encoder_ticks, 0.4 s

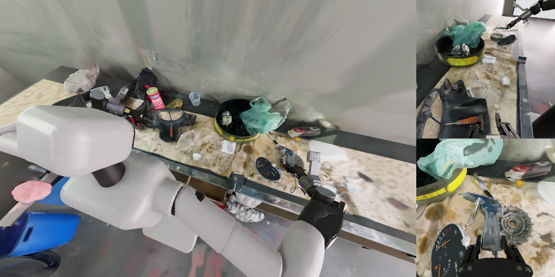R joints 79 107 -101 -73 73 12 39, 369 -656 152, 75 9 -65, 11 -99 -1, 38. L joints -55 93 64 -112 -63 13 -57, 358 208 229, 20 -81 -56, -96 -28 6, 26. Camera -21 -293 850, 50 16 -85, 31 -95 0
2949,3265,903,1213,2880,2182,2495,38,1426,3107,2773,776,1334,2195,1397,26

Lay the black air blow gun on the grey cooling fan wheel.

2951,3176,839,1339,2961,2154,2446,0,1430,3015,2778,763,1272,2257,1525,24
